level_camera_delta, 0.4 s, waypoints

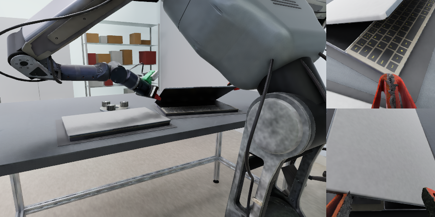R 352 139 1073, -86 51 -3, -18 -24 95, 63. L -21 169 898, 62 52 58, 69 0 -73, 0. Camera 254, 0 23 97, 100 0 0

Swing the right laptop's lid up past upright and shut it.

R494491506501502502498 L500500500500500500500
